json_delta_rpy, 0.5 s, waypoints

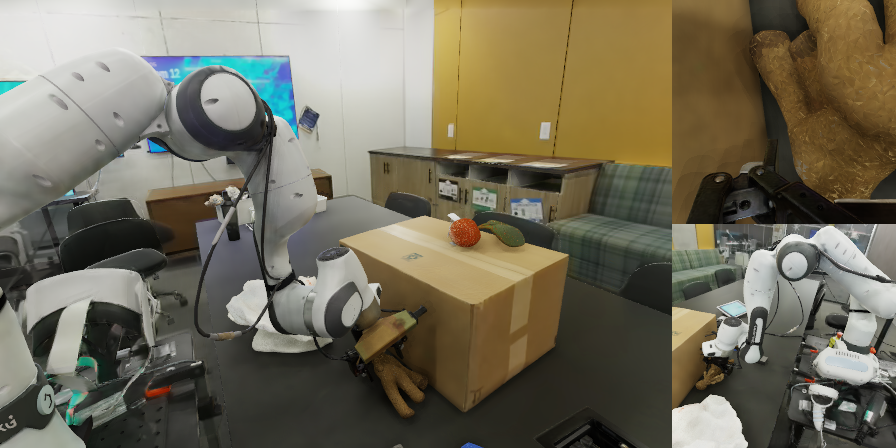R 607 138 26, 32 -2 -95, -95 -3 -32, 84. Camera 279 -438 607, 35 89 -30, 92 -38 -7

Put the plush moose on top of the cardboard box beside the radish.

{"arm": {"position": {"x": 0.1, "y": 1.6, "z": 0.1}, "rotation": {"roll": -0.5, "pitch": 0.0, "yaw": 0.7}, "grip": 0.95}}
